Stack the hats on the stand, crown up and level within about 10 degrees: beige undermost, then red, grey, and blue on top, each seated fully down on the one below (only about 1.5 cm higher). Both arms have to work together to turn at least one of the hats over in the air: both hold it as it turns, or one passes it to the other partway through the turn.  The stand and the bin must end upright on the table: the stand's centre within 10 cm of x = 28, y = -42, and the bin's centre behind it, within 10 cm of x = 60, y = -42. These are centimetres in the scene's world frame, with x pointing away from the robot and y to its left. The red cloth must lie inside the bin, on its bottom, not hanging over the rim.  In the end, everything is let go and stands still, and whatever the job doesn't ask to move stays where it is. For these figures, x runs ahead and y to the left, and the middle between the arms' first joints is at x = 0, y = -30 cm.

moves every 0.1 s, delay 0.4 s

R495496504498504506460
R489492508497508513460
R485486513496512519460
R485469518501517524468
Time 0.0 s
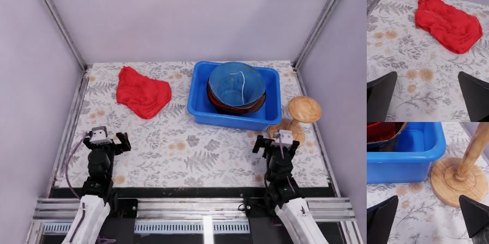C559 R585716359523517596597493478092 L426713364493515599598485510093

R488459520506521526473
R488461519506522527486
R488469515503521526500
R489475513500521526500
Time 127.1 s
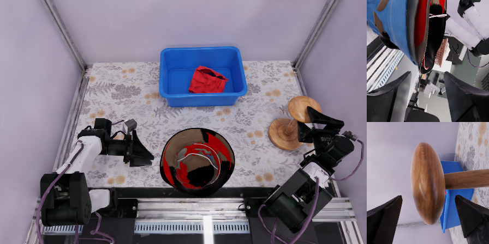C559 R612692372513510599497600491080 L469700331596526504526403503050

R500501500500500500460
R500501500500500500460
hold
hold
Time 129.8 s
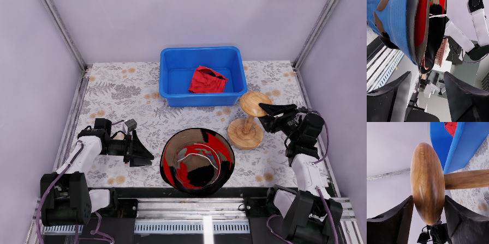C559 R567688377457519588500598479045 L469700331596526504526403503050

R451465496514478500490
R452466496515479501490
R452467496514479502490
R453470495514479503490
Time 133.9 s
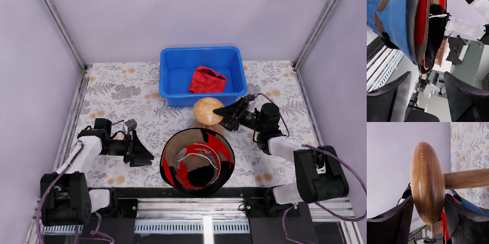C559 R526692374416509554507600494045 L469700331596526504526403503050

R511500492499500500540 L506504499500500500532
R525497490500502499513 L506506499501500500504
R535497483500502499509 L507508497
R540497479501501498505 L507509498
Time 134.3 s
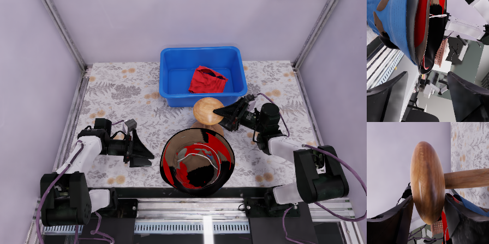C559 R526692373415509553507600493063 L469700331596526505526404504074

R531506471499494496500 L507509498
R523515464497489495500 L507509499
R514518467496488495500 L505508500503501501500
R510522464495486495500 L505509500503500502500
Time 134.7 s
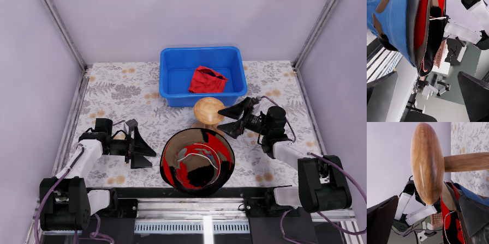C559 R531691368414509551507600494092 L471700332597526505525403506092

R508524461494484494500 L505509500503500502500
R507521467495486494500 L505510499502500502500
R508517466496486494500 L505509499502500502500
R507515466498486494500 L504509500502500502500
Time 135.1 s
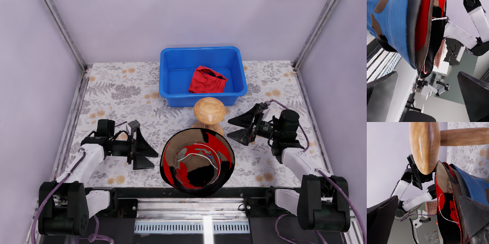C559 R538692358410511542511599496092 L472701331597525505524403506092

R507516465496486495500 L504509499503500502500
R505512471496490496500 L503509499503500502500
R505507472497491497500 L503508499503500502500
R505503476499492498500 L503508499503500502500
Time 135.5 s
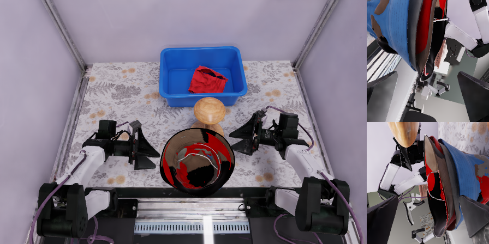C559 R540698348406518528517598496092 L474702331597525504525403506092

R506501481499493498500 L503508499503500502500
R505501484498494498500 L503509498503500502500
R505500487498495497500 L502508499503500502500
R505500489499495497500 L502508498503500502500
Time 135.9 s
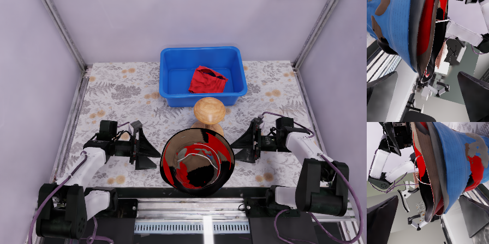C559 R541703339404522516522597496092 L474702332597525504525403507092

R506501491498495496500 L502507499503500502500
R506503492497496496500 L502508498503500502500
R506503492496496496500 L502508498503500502500
R505501495496497496500 L502508498503500501500
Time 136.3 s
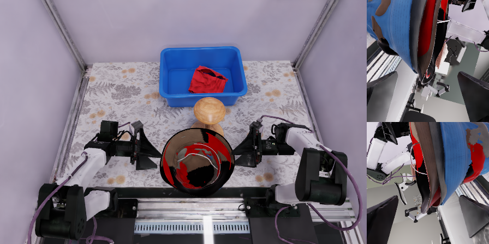C559 R541704335403522511522598498092 L475703332597525504525403507092

R505500497496498496500 L502507498504500501500
R505499499496499497500 L501507498504500501500
R505499500496499497500 L501505499503500502500
R504498501495500497500 L501503501
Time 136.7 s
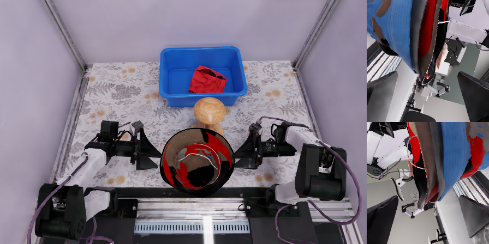C559 R541705332403523507523597501092 L475703332597525504525403507092

R504498501495500497500 L500502501
R504498501495500498500
R503499500495500499500
R501500499496500500500
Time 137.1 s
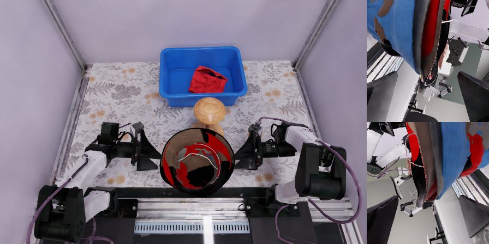C559 R542705331403524506524597502092 L475705331596526505526404505092

hold
hold
hold
hold
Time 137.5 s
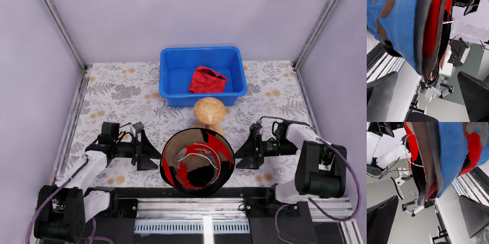C559 R543705332403526505526597498092 L475705331596527505527404504092

R491505500501498501500 L509505499499503499500
R482511500501495502500 L518511499499505497500
R476515500501494503500 L524515500500506497500
R476515501501495504500 L523514502500505497500
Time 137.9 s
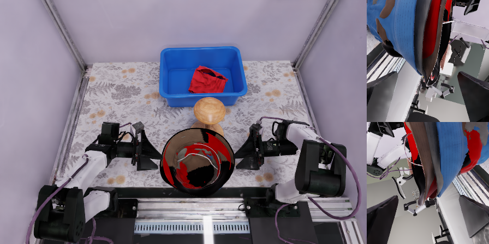C559 R543705331404526504526597496092 L475705331596527505527404503092

R480511505501498505500 L520507508503502496500
R486505508502501505500 L514501510505500496500
R487503507502501506500 L512501508504500497500
R488501505501501506500 L511499507504500497500
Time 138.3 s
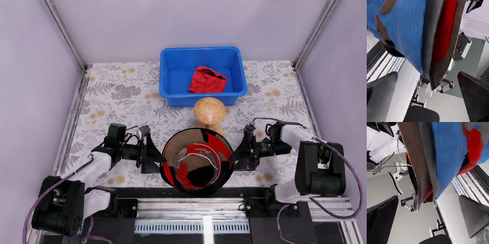C559 R539708330404527497527596498092 L480710329596526497526404506092

R488501503501499506500 L511501505503501497500
R488501502501499506500 L510503503502501498500
R489501502501499506500 L510503502501501498500
R489501501501498506500 L510502502
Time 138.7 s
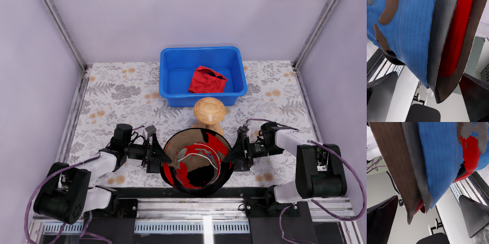C559 R535712331404527496527596499092 L484712330597524495524403503092

R490499501501498506500 L508502502501501498500
R493497501501499506500 L505501502
R495497499500499505500 L503499502
R497497498500500505500 L502498501
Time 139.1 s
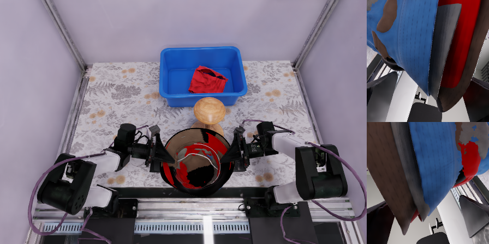C559 R532714331404526494526597498092 L487713330597523493523403502092

R497496497500499505500 L502498500
R497496497500499505500 L502499500
R497496497500499505500
R497497497500499504500
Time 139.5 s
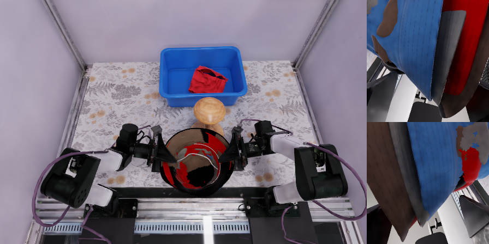C559 R531714332403525494525597499092 L488714331597523492523403502092

R498498498
R499498500
hold
hold
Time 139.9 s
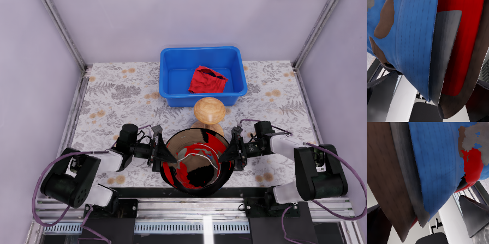C559 R530714331403523494523597499092 L488713331597522492522402501092

hold
R500500500500500499495 L500500499500500500495
R500500500500500499495 L500500500500500500495
R500500500500500499492 L500500500500500500492
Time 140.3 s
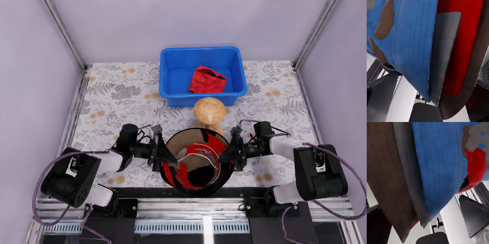C559 R530713331402521493521598499092 L488713331597522493522402501092

R501500500500500499492 L500499500500500500492
R501501500500500499492 L500499500500500500492
R500501500500500499492 L500499500500500500492
R500501501501500499492 L500500500500500500492
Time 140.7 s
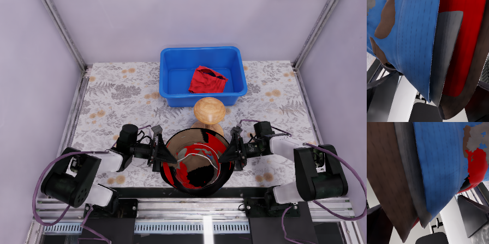C559 R530713331402521493521598500087 L488714331597522493522402501087

R500501501501500500492 L500500500500500500492
R500501501501500500492 L500499500500500500492
R500500501501500500492 L500499500500500500492
R500499501501500501492 L500499499500500500492
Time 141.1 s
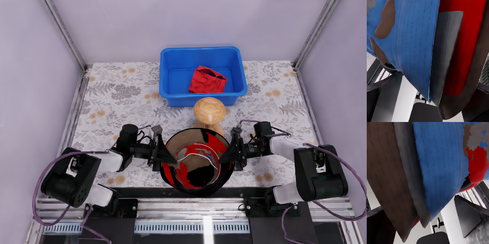C559 R530713331402521493521598498076 L488714331597522493522402501077

R500499500501500501492 L500498499500501499492
R500498500501500501492 L499498499501501499492
R500498500501500501492 L499498499501501499492
R500498500501500501492 L499498499501501499495
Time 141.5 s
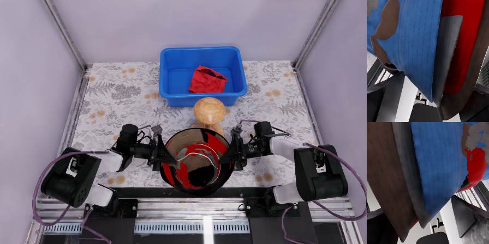C559 R530713331403522493522598499068 L488714331597522494523403502070

R500498500501500501495 L500498499500501499506
R500498500500500501506 L500497499
R500498500 L500497499
R500498500 L500498499
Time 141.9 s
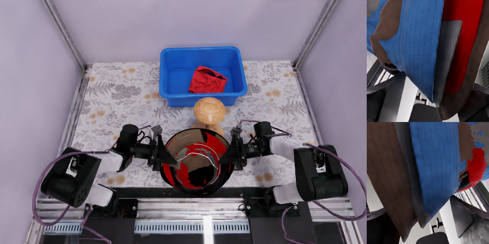C559 R530714331403523493523597499065 L488714331597523494523403502067

R500498500 L500498499
R500498500 L500497499
R500498500 L500498499
R500498500 L500498499
R499498500 L500498499
R499498500 L500498499
R500484500 L500484499
R500471500 L500470499
R500453500502500501500 L500453499502501499500
R500443500503500501500 L501443501503501500500
R500439497509501501500 L502438500509502500500
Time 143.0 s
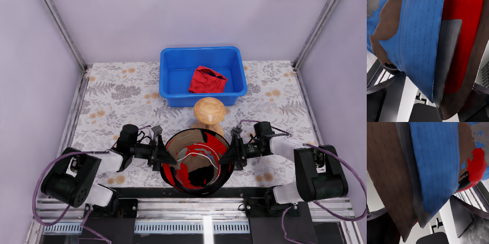C559 R530714331403523493523597499064 L488714331597523493523403502067

R501438495514501501500 L502437498514502501500
R501442492519501500500 L502442497519502501500
R501446493521502500500 L502448496522502502500
R500455494522502499500 L502458497523501502500
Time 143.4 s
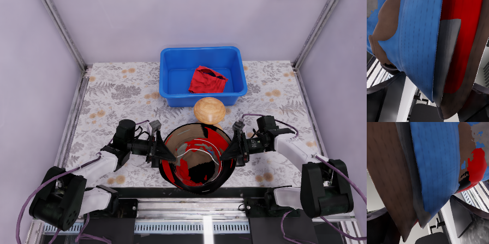C559 R530701331403523495522597503064 L488702331598521494521402497067

R500461496523502499500 L501463498525501502500
R499465500525502499500 L501468501526500502500
R498467502526502498500 L500471503527499502500
R497471505527502498500 L499475505529499501500
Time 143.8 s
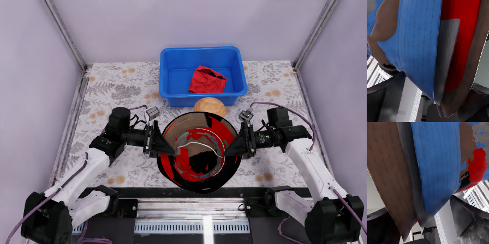C559 R530683328402522501522595523064 L489683330598520495519405477068

R496472507529502498500 L498476507530499500500
R496474510530502498500 L498478509532498500500
R496474512531502499500 L498478511533498500500
R496474514532502499500 L497479513534498499500
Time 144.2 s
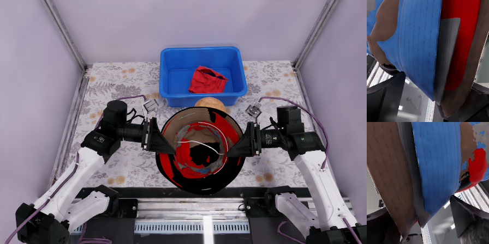C559 R531673326403522508523587544064 L489673329598521497517412455068

R496475515534502499500 L497479514535498499500
R496475515534502498500 L497480515536499498500
R496475516536502498500 L498480515537499498500
R496475517536502498500 L498480517537500498500
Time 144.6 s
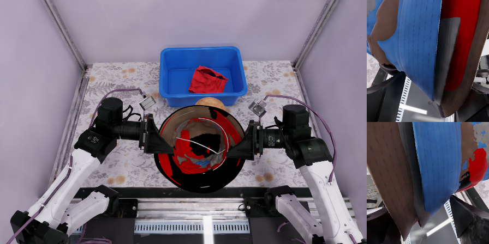C559 R530668326403521514525574563064 L488667329598520500515425436068

R496475519537502499500 L498480519538499497500
R496475520538502499500 L498479521539500496500
R496475520539502499500 L498479521540500496500
R497477520539502499500 L498480521540500496500
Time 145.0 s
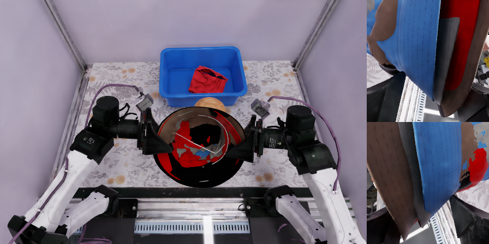C559 R530664327404519519527556579064 L488664330598518503513443419068

R497479520539501498500 L498482521539501496500
R497482521538501498500 L498484522539501496500
R497485521538501498500 L498487522538501496500
R499488522537501497500 L499490523537502496500
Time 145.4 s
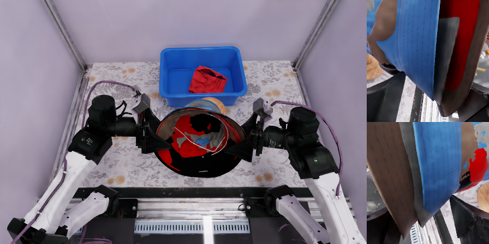C559 R529661330404515525529532590064 L487661334599514506510467406068

R500489521536501497500 L501491524536503496500
R502488522536500497500 L502491525536504496500
R504489523536500496500 L503491526536505496500
R505490522536499495500 L504492526536505497500
